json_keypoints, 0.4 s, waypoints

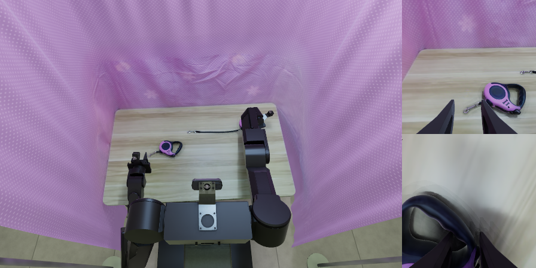R 611 -311 22, 11 -22 -97, -91 -41 -1, 29. L 364 305 184, 95 0 -31, 0 -100 0, 29. Camera -146 16 1289, 49 0 -87, -1 -100 -1
{"right": {"points": [597.8, -284.5, 138.1, 633.3, -301.0, 22.0, 588.7, -321.1, 21.6]}, "left": {"points": [250.2, 304.8, 221.8, 364.3, 280.8, 184.3, 364.1, 330.0, 184.4]}}

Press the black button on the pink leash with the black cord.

{"right": {"points": [597.7, -284.5, 138.1, 620.1, -306.9, 21.9, 601.9, -315.2, 21.7]}, "left": {"points": [250.3, 304.1, 221.1, 364.5, 280.0, 183.7, 364.3, 329.7, 184.0]}}
